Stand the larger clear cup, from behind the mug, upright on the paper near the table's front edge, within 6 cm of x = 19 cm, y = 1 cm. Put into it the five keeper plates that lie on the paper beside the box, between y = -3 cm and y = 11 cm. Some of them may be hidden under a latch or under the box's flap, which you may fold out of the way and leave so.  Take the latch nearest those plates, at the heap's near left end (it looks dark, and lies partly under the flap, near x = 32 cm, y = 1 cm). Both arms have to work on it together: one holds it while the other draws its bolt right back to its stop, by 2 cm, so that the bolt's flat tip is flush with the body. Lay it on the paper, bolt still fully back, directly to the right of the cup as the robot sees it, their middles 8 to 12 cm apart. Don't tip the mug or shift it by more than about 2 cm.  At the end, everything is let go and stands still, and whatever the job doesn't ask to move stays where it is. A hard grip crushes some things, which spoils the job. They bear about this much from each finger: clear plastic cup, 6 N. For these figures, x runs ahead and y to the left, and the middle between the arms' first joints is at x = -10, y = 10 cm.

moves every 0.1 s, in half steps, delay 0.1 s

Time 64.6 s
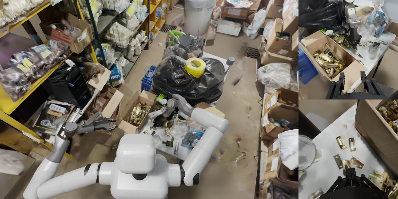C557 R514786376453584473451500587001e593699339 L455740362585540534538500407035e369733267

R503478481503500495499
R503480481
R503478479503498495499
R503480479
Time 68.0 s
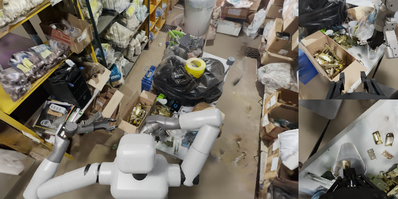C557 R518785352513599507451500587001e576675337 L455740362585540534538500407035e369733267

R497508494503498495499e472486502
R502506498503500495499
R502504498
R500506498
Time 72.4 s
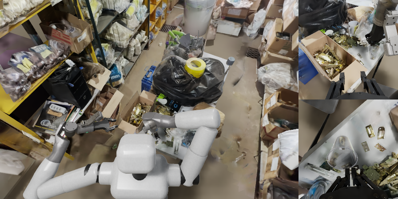C557 R516776355515598508450501587004e570667332 L455740362585540534538500407035e369733267

R471510511488494514500e513522516
R460514516483490521500e514532526
R452518520478488526500e517542532
R458522527476488528500e520550535
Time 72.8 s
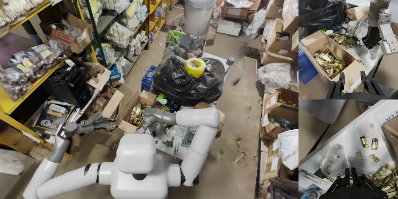C557 R508778358501600497444503583004e573672335 L455740362585540534538500407035e369733267

R467526534476486528500e522558535
R479528536476484528500e523562533
R494532537478484528500e525564530
R510538537480486525500e524566527
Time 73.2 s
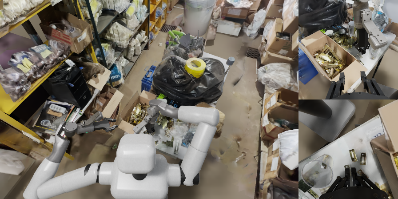C557 R503783365483596480433503574004e577683342 L455740362585540534538500407035e369733267

R524542535483486521500e524564523
R535546529487486518500e521560517
R540544522488488514500e518554513
R541540516489490510500e516546510
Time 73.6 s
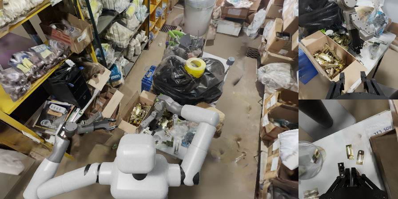C557 R509790371473591468424500565004e581694345 L455740362585540534538500407035e369733267

R532532511493494507500e511536506
R521522505495496505500e507522503
R510510500e502510502
R504504499
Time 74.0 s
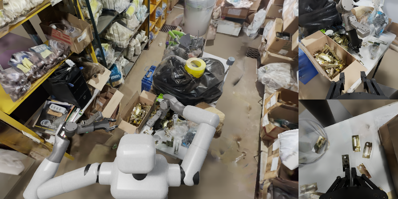C557 R514795372471589464422500563004e582699346 L455740362585540534538500407035e369733267

hold
hold
hold
R500504498500500500511
R497508496500500500511
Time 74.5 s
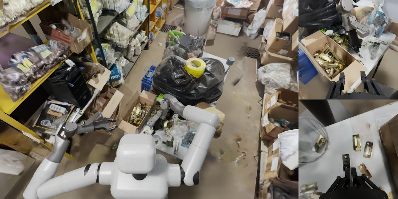C557 R514795372471588464422500563011e582700346 L455740362585540534538500407035e369733267

R497510496500500500508
R497508494
R497508494
R497508494
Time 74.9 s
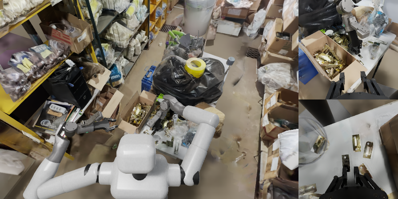C557 R514796372470588464422500563015e582700347 L455740362585540534538500407035e369733267

R497508492
R497506492
R497506492
R497508494500498498500
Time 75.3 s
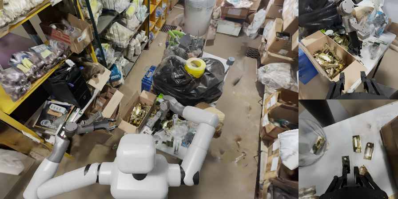C557 R513797372470588464422500563015e582701347 L455740362585540534538500407035e369733267

R497508494
R497508494
R499506496
R499506496
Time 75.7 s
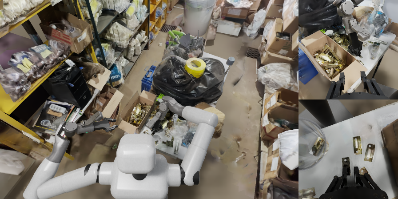C557 R513798371471589464422500562015e581701347 L455740362585540534538500407035e369733267

R497506494500498500500
R497506496
R497504496
R499502496
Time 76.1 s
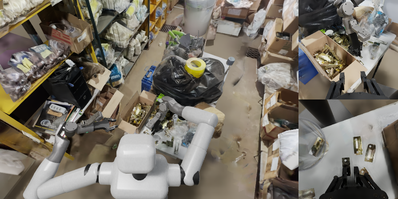C557 R513799371471589464421500562015e581701347 L455740362585540534538500407035e369733267

R499502496
R499502496
R499502496
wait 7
R500502498500498500484
R500502498500498500484
R500502498500500500493
hold
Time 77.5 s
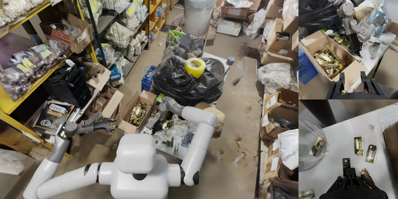C557 R513799371472589463421500561001e581701347 L455740362585540534538500407035e369733267

hold
hold
R500490500
R500478502
R501470504
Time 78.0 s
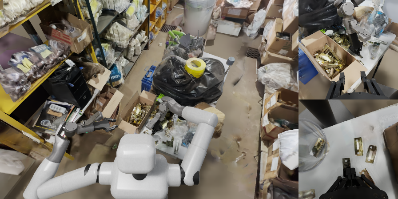C557 R513797370472589463421501562001e582700347 L455740362585540534538500407035e369733267

R499468504
R499468504
R499468504
R498468502504502497499
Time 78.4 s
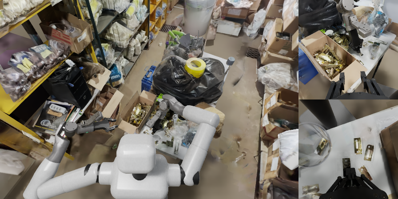C557 R513792371472589464421501562001e583697345 L455740362585540534538500407035e369733267

R500468502506504497499
R500468498506502497499
R500468498504504497499
R499468496503504495499
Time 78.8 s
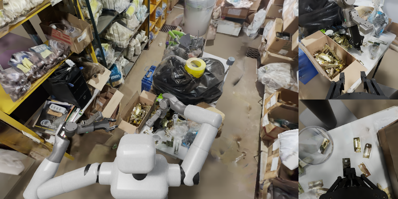C557 R514786370474591467423502564001e584692343 L455740362585540534538500407035e369733267

R501468496505502495499e500466486
R501470492506502497499e499466484
R503472491505504495499
R504474487505504495499
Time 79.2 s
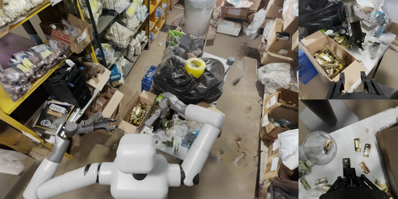C557 R514781369476592470425502566001e584688341 L455740362585540534538500407035e369733267

R504474485505504495499
R503478483507506493499
R503480481507506493499
R502488488505502495499
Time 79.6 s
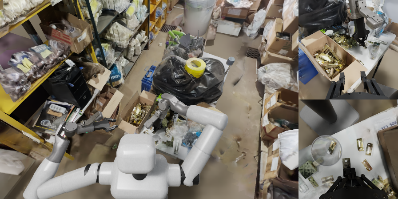C557 R515777365480595475427503569001e586683337 L455740362585540534538500407035e369733267

R499494496
hold
hold
hold
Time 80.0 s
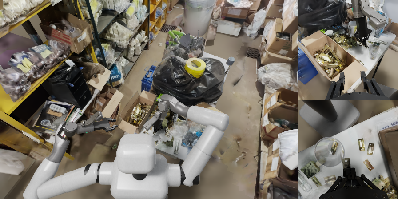C557 R515777365481595476428503569001e586681336 L455740362585540534538500407035e369733267

R501496492504504497499
R503494481507506493499
R506496473510508488499
R506500473512508486499
R504504473512508486499
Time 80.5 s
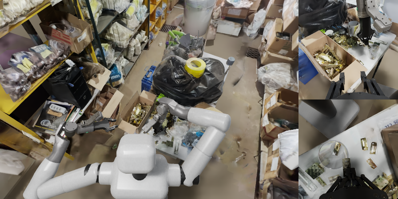C557 R516777360486598483432503574001e586678333 L455740362585540534538500407035e369733267

R504506473512510486499
R504510473512510486499
R502512475512510486499e490494502
R499506484507506491499e497504507
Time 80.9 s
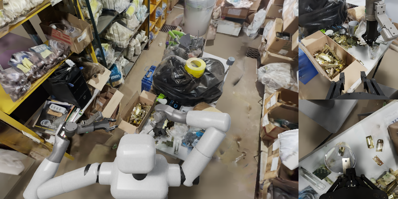C557 R517779356496600493439503579001e584675332 L455740362585540534538500407035e369733267

R498506484507504493499
R500510486508506489499
R499510484508506489499
R498510488509506491499
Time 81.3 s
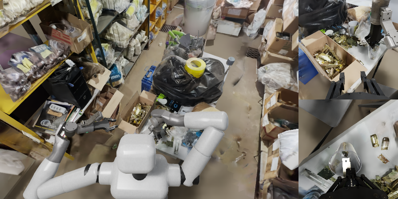C557 R517781354503600499443503582001e581674333 L455740362585540534538500407035e369733267

R498510488509506491499
R498510488509506491499
R498508490507504491499
R499508492505504493499
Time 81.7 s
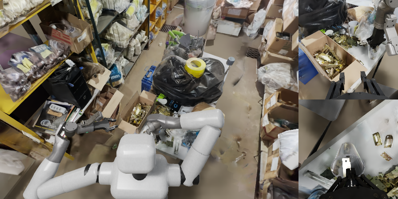C557 R518783352510599505448501585001e577673335 L455740362585540534538500407035e369733267

R497510494503504495499
R499510494503502495499
R499508496503502495499
R499508496503502495499
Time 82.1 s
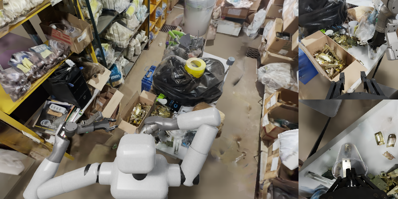C557 R518785351515599508450500587001e574673337 L455740362585540534538500407035e369733267

R497506496
R497504496500502498499
R498504498
R496506501e489490496
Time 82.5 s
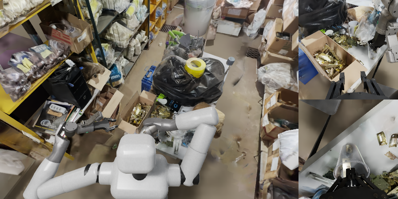C557 R518786351517598508451501587001e572674337 L455740362585540534538500407035e369733267

R496504503e489488496
R501504506
R499504506
R499506504
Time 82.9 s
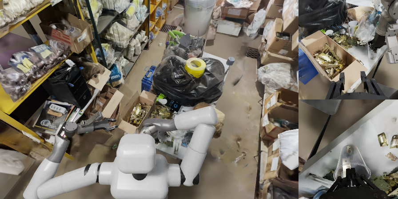C557 R518787351517598508451501587001e571673337 L455740362585540534538500407035e369733267

R499506504
R499506504
R499506504e493494497
R497504505e491492497
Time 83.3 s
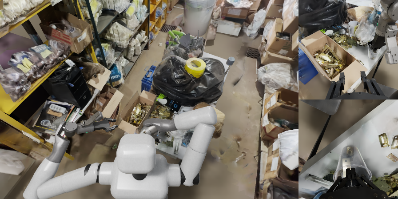C557 R518789351516598508451501587001e570673338 L455740362585540534538500407035e369733267

R499500504
R497498505
R498498502
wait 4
R498500502502500502514
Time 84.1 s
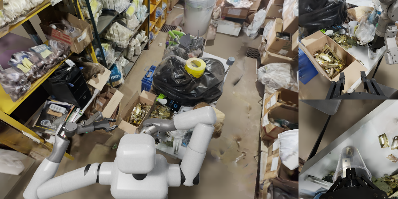C557 R518788351516598508451500587002e570673338 L455740362585540534538500407035e369733267

R498500502500500502506
hold
hold
hold
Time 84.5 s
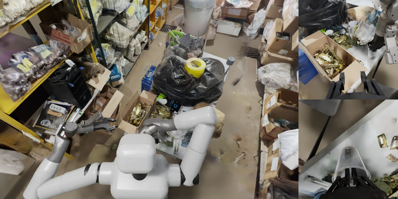C557 R518788351515598508451501587004e570672337 L455740362585540534538500407035e369733267

hold
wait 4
R498488498
R497478496
R493470497
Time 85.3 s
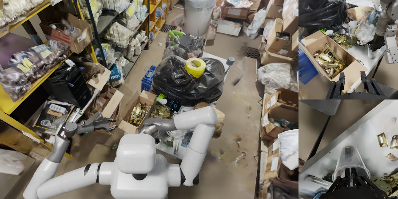C557 R518786351516598508452501587004e570671336 L455740362585540534538500407035e369733267

R493470497
R493470497
R493470497
R490472504
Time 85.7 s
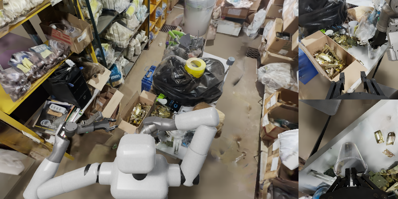C557 R517781351516598508451501587004e570668333 L455740362585540534538500407035e369733267

R490474512e489480483
R489476520e486484488
R492478524
R494488515
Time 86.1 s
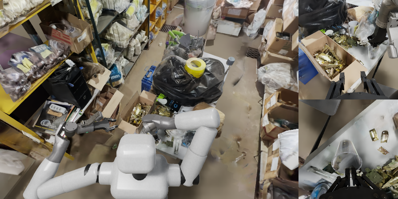C557 R516777353515599508451501587004e569666331 L455740362585540534538500407035e369733267

R497496507
hold
hold
R492500503498498502500e498502502
R477508508493496509500e502512512
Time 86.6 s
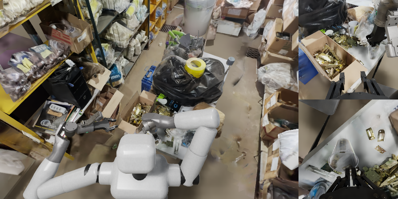C557 R515776354515599508450500587004e569666332 L455740362585540534538500407035e369733267

R461518512485494519500e510528525
R450524518478492526500e518544536
R445528525474490530500e523558541
R448534530473490535500e525568543
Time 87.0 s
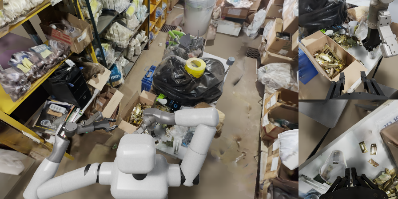C557 R505780357498600495444503583004e572673337 L455740362585540534538500407035e369733267

R461538535473490537500e529574540
R477544536477490534500e528576536
R493548533478490530500e525576530
R507548529482492525500e522572525
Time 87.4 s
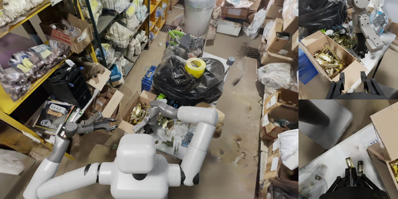C557 R499787364475594477435501576004e577687344 L455740362585540534538500407035e369733267

R514546524485494521500e521562517
R517538516488496514500e516548512
R513524508493498507500e509530507
R507510503e504512501
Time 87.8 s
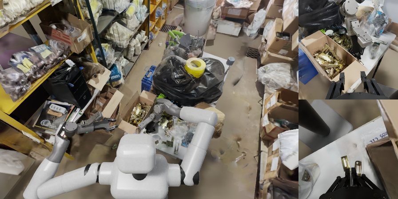C557 R502795368466589469432500574004e580696347 L455740362585540534538500407035e369733267

hold
hold
hold
hold
R500504500500502500511
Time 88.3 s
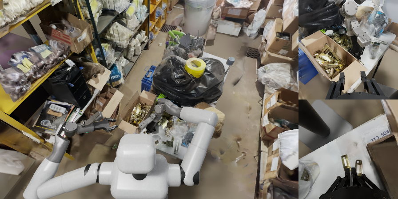C557 R502795368466589469432500574004e580697347 L455740362585540534538500407035e369733267

R498506498500502500511
R497508496500502500508
R497508494
R497508492
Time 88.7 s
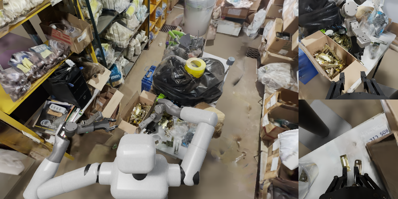C557 R501796368465589469433500575015e580698347 L455740362585540534538500407035e369733267

R497508492
R497508492e506514501
R497508492e506516501
R495504493
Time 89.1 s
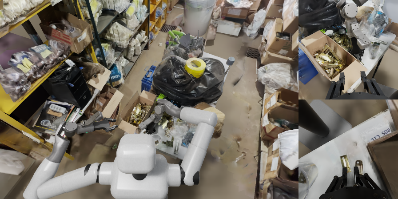C557 R501797368465589469434500575015e581699347 L455740362585540534538500407035e369733267

R495504493
R495504495500502500500
R495504495
R495504493
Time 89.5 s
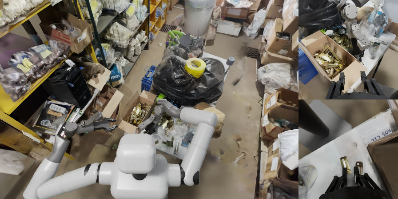C557 R501798367465589470434500575015e581700347 L455740362585540534538500407035e369733267

R495506493
R497504492
R497504492
R497504492
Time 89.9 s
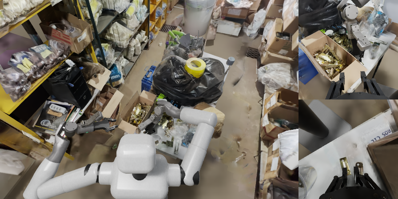C557 R501799367465589470434499576015e581701347 L455740362585540534538500407035e369733267

R497504492
R499504492
R499504492
R499504492
R499502492
R499502492
R499504492
R499504492
R499504492
R499504492
R499502492
R499502492498500500484
R499504492498500500484
R499502494500500498493
hold
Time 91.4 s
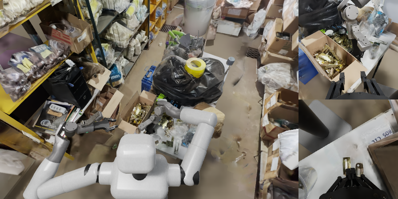C557 R501799367465589470435500576001e581701347 L455740362585540534538500407035e369733267

hold
hold
R500490500
R500478502
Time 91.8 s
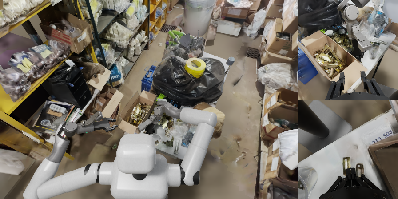C557 R501799366466589470434500575001e581700347 L455740362585540534538500407035e369733267

R501468504
R499464506
R499466506
R501466506
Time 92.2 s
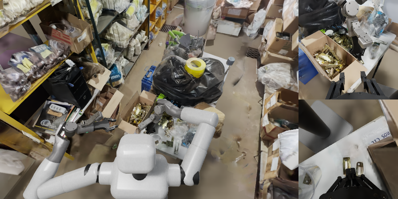C557 R501793366466589469434501575001e582698346 L455740362585540534538500407035e369733267

R502466502
R504466499504500499499
R506468497506500497499
R507468495
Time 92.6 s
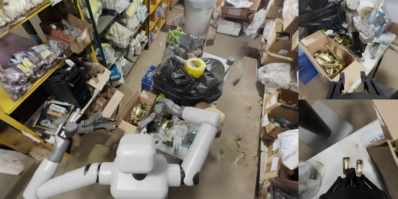C557 R503787365467590471434501575001e584694344 L455740362585540534538500407035e369733267

R509470494504500497499
R509470494
R511472492504500497499
R513472490506502497499e509470480
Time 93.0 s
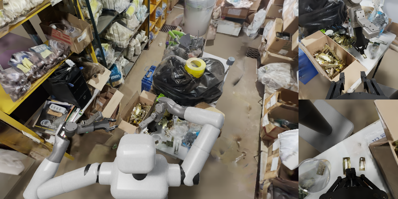C557 R505783364469591472434501575001e586690341 L455740362585540534538500407035e369733267

R515474490505502495499e509470478
R519476491505500495499
R512486496
R504494499
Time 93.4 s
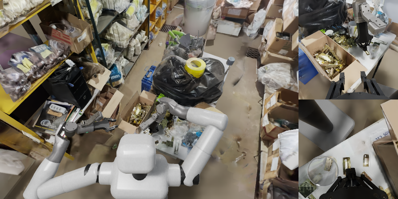C557 R507779361471592474434500575001e588687338 L455740362585540534538500407035e369733267

hold
hold
R499498504
R499498504
R501498504
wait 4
R508492497502502498499
R515486490503502495499
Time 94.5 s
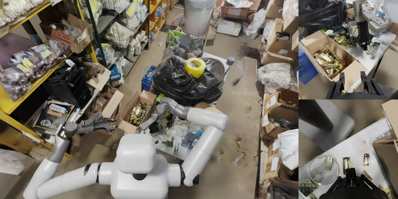C557 R508778362471593476435500576001e588686337 L455740362585540534538500407035e369733267

R521488480505500493499
R523492478507500491499
R523498478507500491499
R523502478509498491499
